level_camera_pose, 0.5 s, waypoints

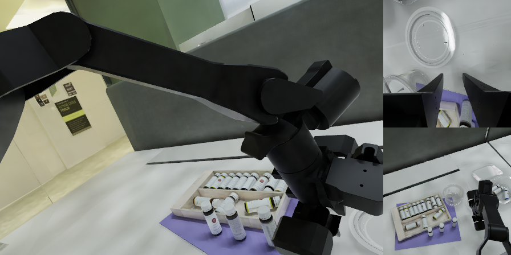R 115 287 305, 27 95 19, -69 32 -64, 31. Camera 359, -10 25 96, 93 37 0
R529572326527595519431532436031

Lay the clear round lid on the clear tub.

R537576324507600503406508467030
